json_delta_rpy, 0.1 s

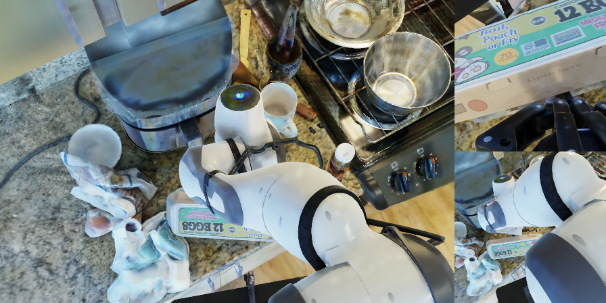R 390 98 71, -22 6 -97, 53 84 -7, 1. Camera 78 173 1284, 32 -6 -95, -18 -98 0

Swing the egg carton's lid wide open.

{"arm": {"position": {"x": -9.2, "y": 2.2, "z": 4.3}, "rotation": {"roll": -0.4, "pitch": -0.9, "yaw": 0.0}, "grip": 0.02}}
